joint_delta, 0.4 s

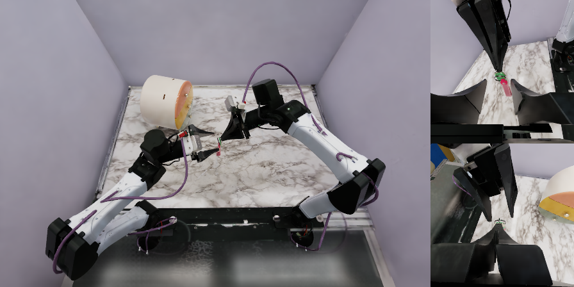R joints 33 88 86 -42 -62 -39, 229 9 297, -20 93 -32, 98 21 -1, 2. L joints -34 53 36 19 40 18, 217 46 281, 29 -96 1, -91 -28 -31, 56. Camera -113 44 852, 49 -1 -87, -1 -100 0

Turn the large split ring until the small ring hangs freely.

R500500500499500500498 L548559455671567231499
